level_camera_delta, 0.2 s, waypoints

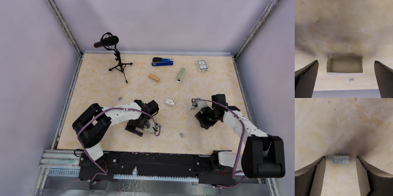R 321 893 302, -23 94 25, 74 0 67, 49. L -101 891 306, -16 99 7, -37 0 -93, 89. Camera 913, -1 89 46, 100 1 0

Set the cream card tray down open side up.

R501501499500500500499 L500500500500500500500
